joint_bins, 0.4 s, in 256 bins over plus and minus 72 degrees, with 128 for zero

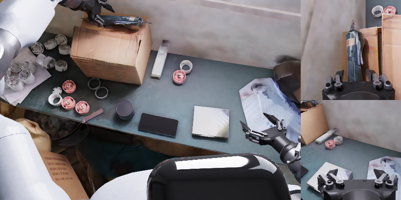R joints -118 73 71 136 24 -31 -37, 296 -332 194, 80 20 -57, 25 -97 0, 90. L joints 146 62 -94 -43 -41 -15 54, 729 140 238, 25 -51 -82, -90 19 -39, 57. Camera 57 41 989, 39 -3 -92, -8 -100 0

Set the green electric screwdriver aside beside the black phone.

128 128 128 128 128 128 128 255 131 132 128 133 128 127 127 48
